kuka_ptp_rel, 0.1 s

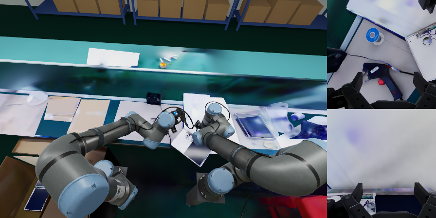R joints -61 -79 -143 -49 90 63, 331 -269 60, -1 0 -100, -57 -82 1, 88. L joints -125 -83 -132 -28 101 27, 338 -37 180, 47 -11 -88, -78 -52 -35, 87. Camera -186 -10 1079, 57 2 -82, 7 -100 2

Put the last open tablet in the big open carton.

R: PTP_REL {A1 -0.32, A2 0.36, A3 0.69, A4 -1.06, A5 0.00, A6 -0.33}
R: GRIP(87.6)
L: GRIP(87.6)
